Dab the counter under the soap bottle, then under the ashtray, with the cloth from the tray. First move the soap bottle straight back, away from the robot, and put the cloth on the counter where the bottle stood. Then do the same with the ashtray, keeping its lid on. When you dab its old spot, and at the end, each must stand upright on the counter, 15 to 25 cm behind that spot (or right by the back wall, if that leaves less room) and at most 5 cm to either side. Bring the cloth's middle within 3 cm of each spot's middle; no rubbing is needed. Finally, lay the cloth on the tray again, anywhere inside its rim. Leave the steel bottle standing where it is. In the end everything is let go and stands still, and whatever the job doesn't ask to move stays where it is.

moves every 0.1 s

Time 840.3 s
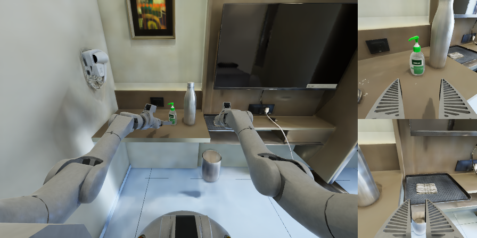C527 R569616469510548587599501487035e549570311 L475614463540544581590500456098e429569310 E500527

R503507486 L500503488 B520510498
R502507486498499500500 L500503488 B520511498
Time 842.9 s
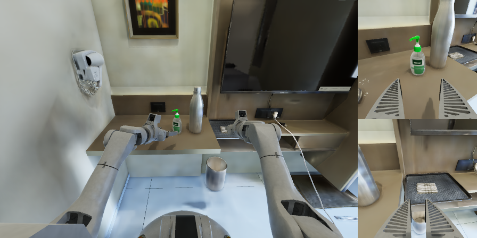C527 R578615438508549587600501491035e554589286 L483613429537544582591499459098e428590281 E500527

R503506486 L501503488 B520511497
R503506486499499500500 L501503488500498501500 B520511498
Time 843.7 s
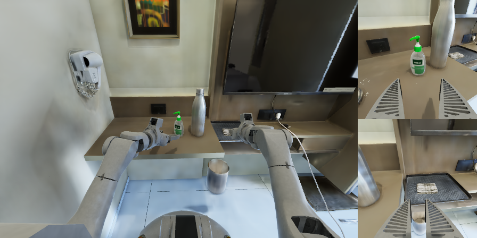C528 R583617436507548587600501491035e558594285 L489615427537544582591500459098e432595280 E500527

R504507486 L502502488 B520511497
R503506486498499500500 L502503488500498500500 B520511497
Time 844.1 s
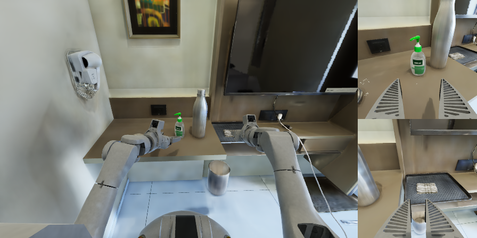C527 R581617429506549587600501493035e557596279 L487615419535543583592500461098e431597272 E500527

R503506486 L501502487 B520511497
R503506486499499500500 L501502487 B520511497
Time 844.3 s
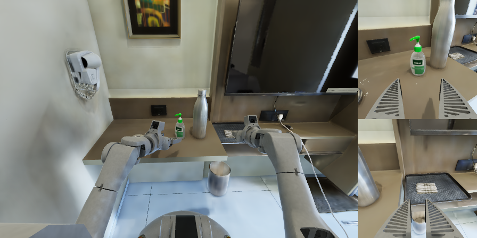C527 R584616431505549587600501493035e561596281 L490614419535543583592500462098e434596273 E500527

R503506486 L501502488 B520511497
R503506486 L502503488 B520511498
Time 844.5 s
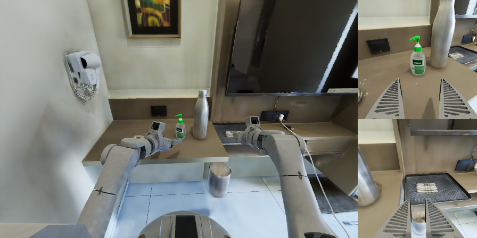C527 R584615428505548587600501494035e561595278 L490613416535543583592500462098e434596270 E500527

R503506486 L502503488 B520511497
R503506486499499500500 L501502488 B520511497
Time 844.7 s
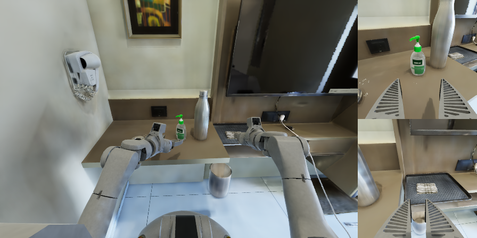C528 R586619425505548587600501494035e562600276 L492617413535543583592500462098e435600268 E500527

R503506487 L501502488499498500500 B520511497
R503506487 L501502487 B520511497
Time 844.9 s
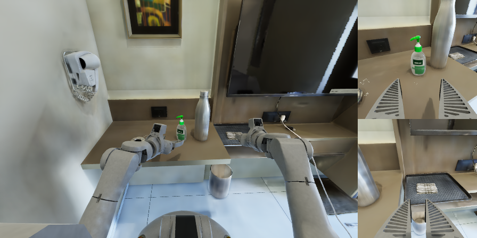C528 R588618420505548587600501494035e563600271 L494616408535543583592499462098e436601263 E500527

R503505486 L502502487 B520511497
R503505486498499500500 L501502488 B520511497
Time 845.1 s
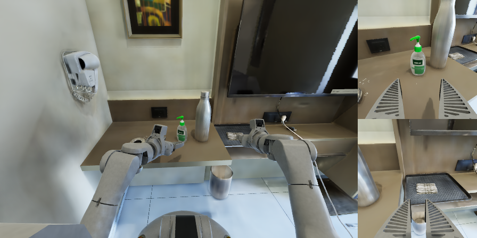C528 R587618418506548587600501493035e561600270 L493616407535543583592499461098e434601263 E500527

R503506486 L501502488 B520511497
R503505487 L501502488 B520511498
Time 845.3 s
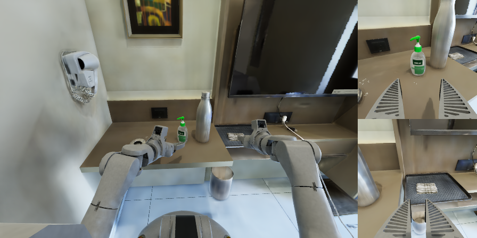C528 R583618417505549587600501494035e558601270 L489616405535543583592499462098e431602261 E500527

R503506486499499500500 L502503488 B520511497
R503506486 L502503488 B520511497
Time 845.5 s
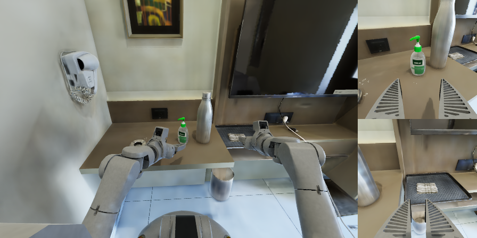C527 R586617414503549587600501495035e562600267 L492615401534543584593499463098e435601257 E500527

R503505487 L501502487500498501500 B520511497
R503504487 L501502487 B520511497
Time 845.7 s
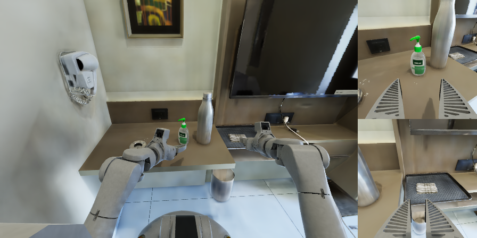C528 R588618413505549587600501493035e561601266 L494616402535543583592500462098e434602259 E500527

R503505486499499500500 L502502487 B520511497
R503506486 L501502488 B520511497
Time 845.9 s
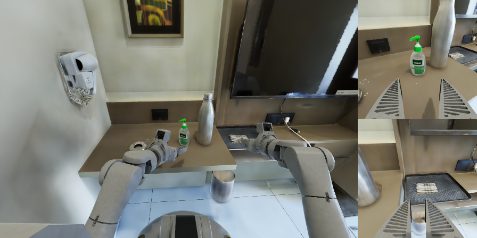C528 R591616411504548587600501495035e565600265 L497614399534543584593500463098e437600256 E500527

R503505487 L501502488 B520511498
R502505487 L501502488 B520511498
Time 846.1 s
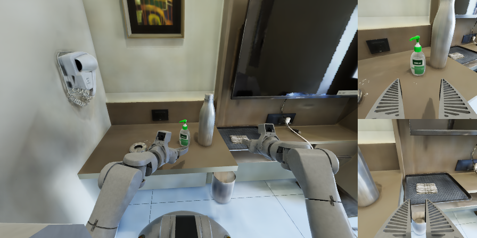C528 R591621410504548587600501495035e565605263 L497619397533543584593500463098e437605254 E500527

R502505486499498500500 L501502488 B520511497
R503506486 L501502488 B520511497
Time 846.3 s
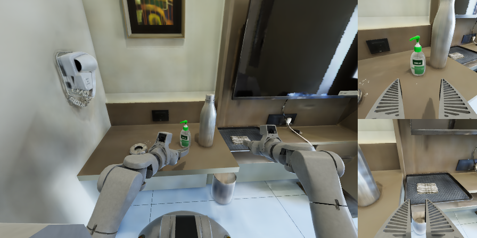C527 R588616408503549587600501495035e561600262 L494614396534543584593500462098e432600254 E500527

R504505487 L501502488 B520511497
R502503488 L501502488499498500500 B520511497
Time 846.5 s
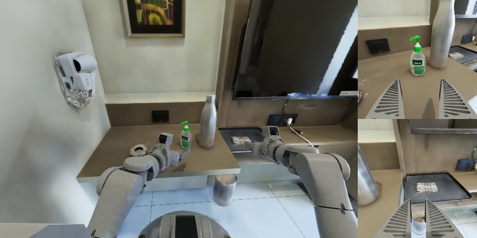C528 R594618407503549587600501496035e568602261 L500616394533543584593500463098e439602252 E500527

R502502488 L501502488 B520511497
R503503487 L502502488 B520511497
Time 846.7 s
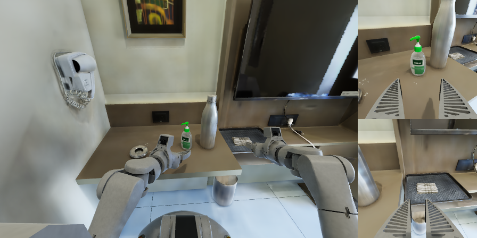C528 R594619403502548587600501497035e568603256 L500617388532543584594499465098e440603246 E500527

R503504487 L501502488 B520511497
R503504487 L501502488 B520511497
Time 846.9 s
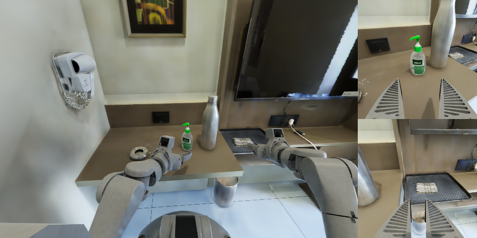C528 R594617401503548587600501496035e566601256 L500615388533544584593499463098e437601247 E500527

R501504491 L499502492 B516509498
R499504495 L497501497 B511507499
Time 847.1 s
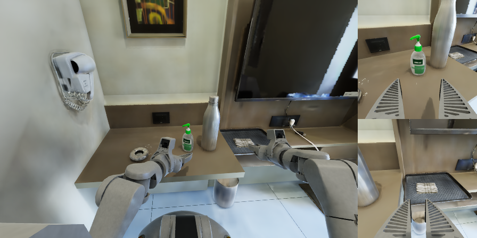C528 R594620400503549587600501496035e566604254 L500618386533544584593499464098e437604245 E500527

R498503497 L497500500 B507505500
R498502498 L497500500 B505503500
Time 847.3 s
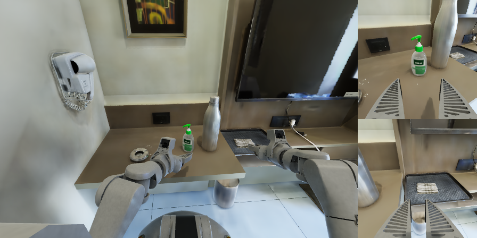C528 R595620401503549587600501496035e567604255 L501617387533544584593499464098e438604246 E500527

R498502498 L497500500
R499502498 L497500500
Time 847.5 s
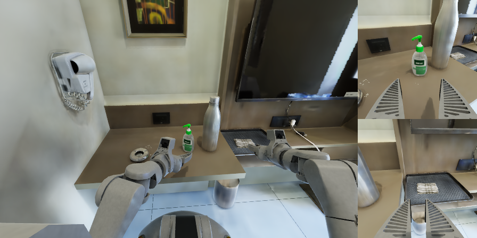C528 R595620400503549587600501496035e567604255 L501617387533544584593499464098e438604246 E500527

R499501499 L498500500
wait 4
R500503505 L501502504
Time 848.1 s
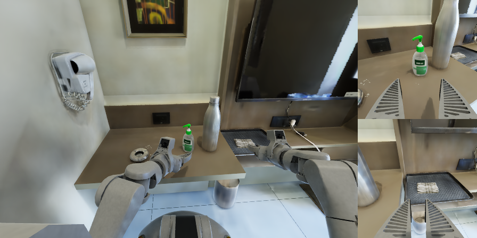C528 R595621400503549587600501496035e567604255 L500618387532544584593499464098e439604246 E500527

R500505511500499500500 L503503508
R500509526 L507505518502500500500
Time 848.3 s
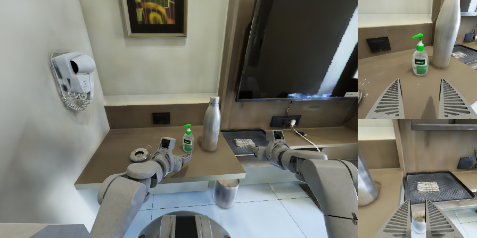C528 R594623403502550587600502497035e568604257 L501619389532544584593500464098e439604248 E500527

R501512537 L511506527
R504516546502499499500 L512508530502500500500
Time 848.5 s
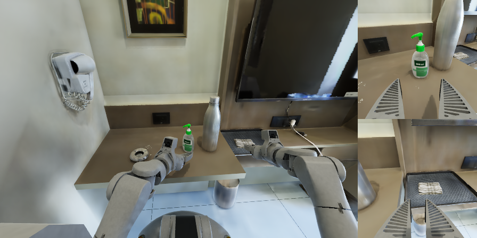C528 R594626408501550587600502498035e568603260 L503621393532543584593500464098e440604250 E500527

R506518552502499499500 L513506531
R505519554502499499500 L510503523502500499500
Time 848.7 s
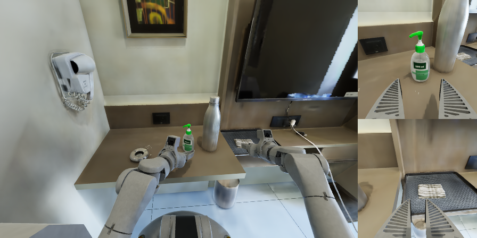C528 R595632420500549587600502499035e569601269 L505623400532543585593501464098e441604255 E500527

R504517555502499499500 L507500516
R504515550502499499500 L504499508
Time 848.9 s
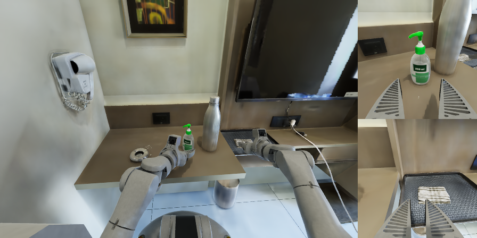C528 R596637430500549587600501500035e569599277 L506623402532542585593501464098e442604257 E500527

R504511545 L502498504
R503506532502499499500 L501498502
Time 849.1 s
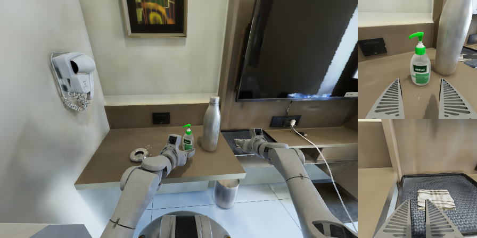C528 R596640438499548587600501500035e569596283 L506623402532542585593501464098e442604257 E500527

R502501522 L501498501
R502499512 L502498501
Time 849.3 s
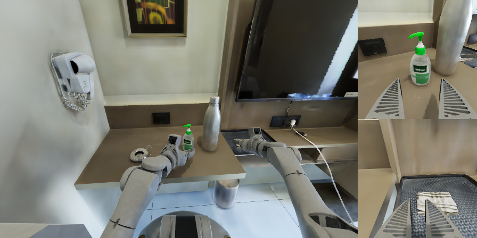C528 R597641441499548588600501500035e569595286 L506623402532542585593501464098e442604258 E500527

R500497506 L502498501
R500497503
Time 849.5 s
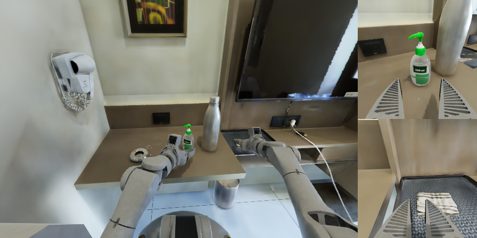C528 R597641442499548588600501500035e569594287 L506623403532541585593501465098e442604258 E500527

R500497502
R500497502
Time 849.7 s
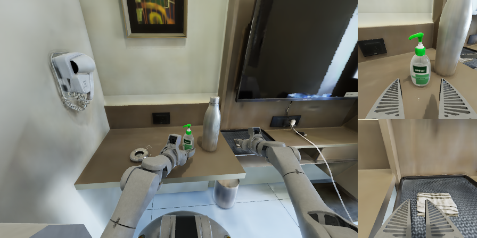C528 R597641442499548588600501501035e569594287 L506623403532541585593501464098e442604258 E500527

R500498502
hold
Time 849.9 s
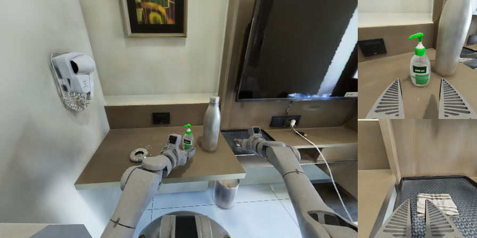C528 R597641442499547588600501501035e569594287 L507623403532541585593500464098e442604258 E500527

hold
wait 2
R500502503 L501501503
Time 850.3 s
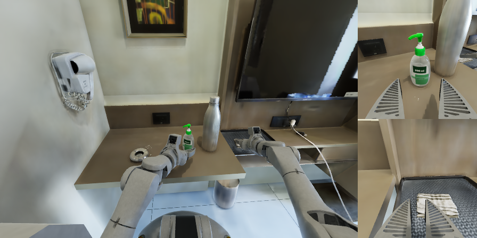C528 R597641442499547588600500501035e569594287 L507623403532541585593500464098e442604258 E500527

R500504506 L502501506
R500509513 L504502512
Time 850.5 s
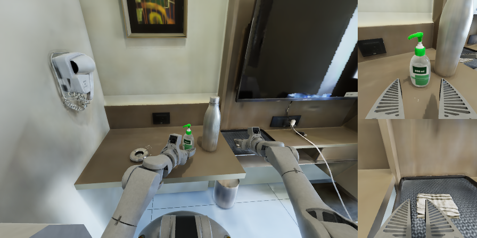C528 R597642444499547588600500501035e569593289 L507623404532541585593500464098e443604259 E500527

R500513519 L506502517
R500515521501501501500 L508503522
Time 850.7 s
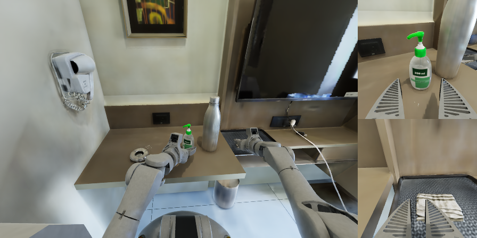C528 R597646448499547588600500501035e569591293 L509624408532542585593500464098e444603263 E500527

R499515521 L510502526
R499514514 L510502524
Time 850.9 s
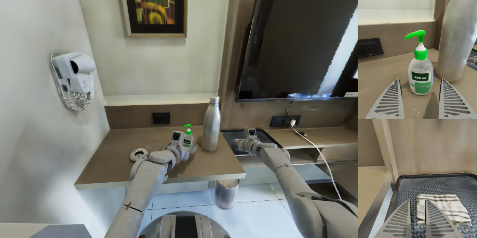C528 R597649451499547588600501500035e568588297 L510625412532542585593500465098e445602266 E500527

R500511509 L509501522
R500508505 L506500515
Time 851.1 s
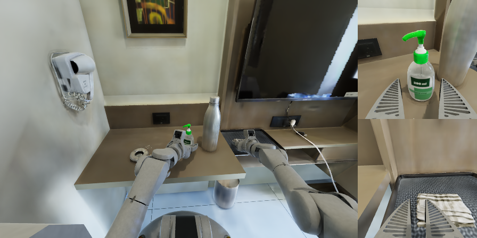C528 R597651453499546589600501500035e568586300 L512626417532542585593500464098e447601271 E500527

R500505502 L504499510
R500504499499501500465 L502499505501500500460
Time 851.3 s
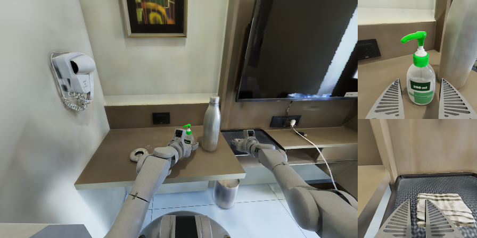C528 R597651453499546589600501500025e568585301 L513626419532541585593500464088e447601272 E500527

R500503499499501500465 L501499501501500500460
R499505498499501500486 L500500499500500500460
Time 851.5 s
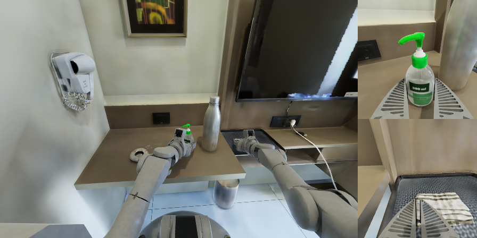C528 R597651453500546589600501500009e568585301 L513625419532541585593500464068e447601272 E500527

R500504498499500500492 L500501499500500500460
R500504498499500500492 L500501499500500500460
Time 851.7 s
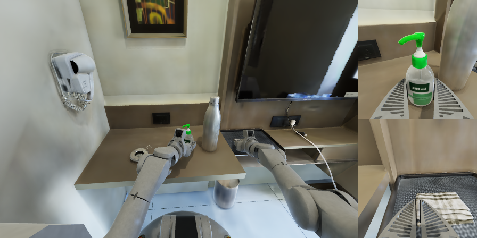C528 R597651453500546589600501500008e568585301 L513626419532541585593500464068e447601272 E500527

R500503498500500500492 L500501499500500500460
R502497499 L500499500
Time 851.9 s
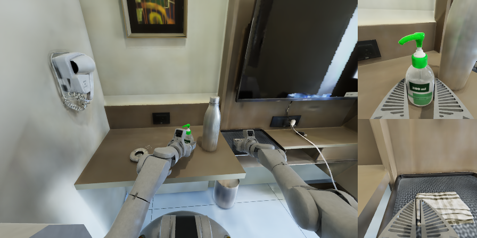C528 R597652453500546589600501500008e568585301 L513626419532541585593500464068e447601272 E500527

R503492499 L500497502
R507481499 L500494503
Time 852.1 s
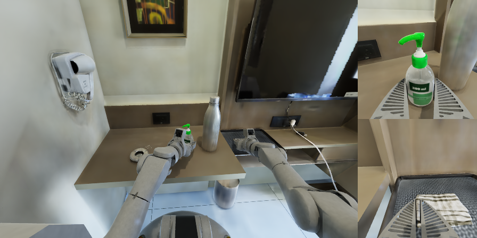C528 R597649453500546589600500500008e568585300 L513625419532541585593500464068e447601273 E500527

R511472498 L500491505
R515462498 L500490505
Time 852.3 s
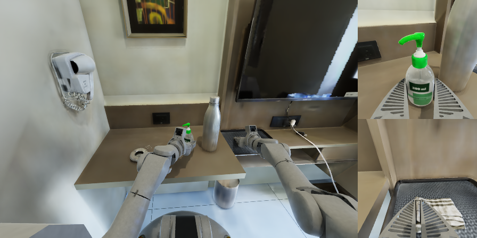C528 R599642453500547588600500500008e569586299 L513624420532541585593500464068e447601274 E500527

R516458499 L499491504
R515460499 L500494502
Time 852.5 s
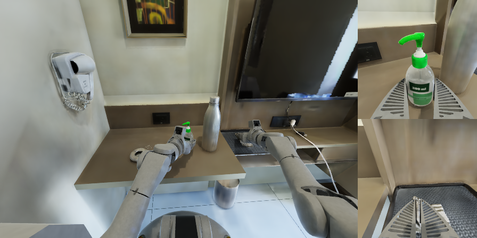C528 R602634453500547588600500500008e571586298 L512623420532541585594501465068e447600274 E500527

R513464499 L500497501
R509473500 L500498501
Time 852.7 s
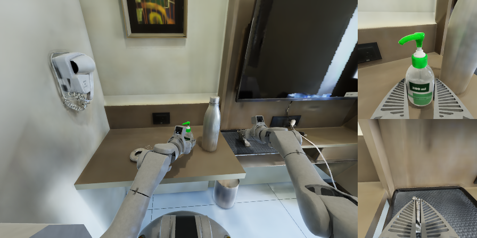C528 R604629453500547588600500500008e573586298 L512623420532541585594501465068e447600274 E500527

R507480501 L500498501
R504487502 L500498501
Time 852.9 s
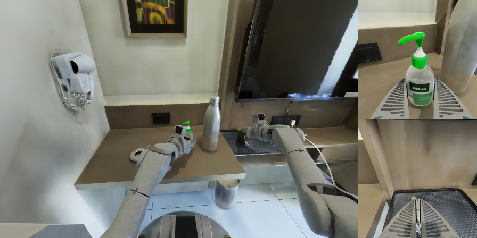C528 R605626453500547588600500500008e574586299 L512623421532541585594500465068e447600274 E500527

R502492502
R500495501
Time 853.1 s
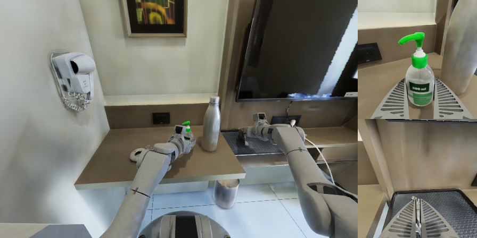C528 R605626453500547588600500500008e574586299 L512622421532541585593500465068e447600274 E500527

R500495501
R501496501
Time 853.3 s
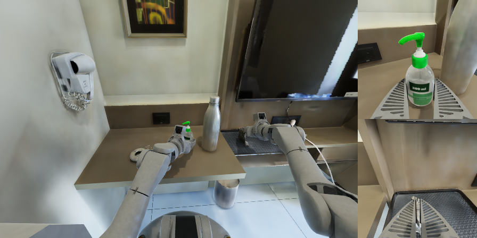C528 R605625453500547588600500500008e574585299 L512622421532541585593500464068e447600275 E500527

R501497500
R500498500
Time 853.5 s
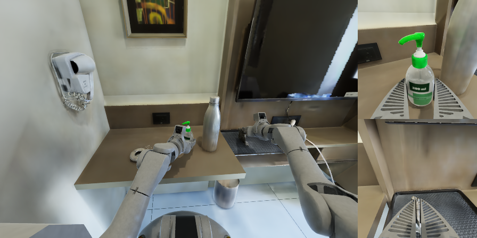C528 R605625453500547589600501500008e574585299 L512622421532541585593500464068e447600275 E500527

R500499500
hold
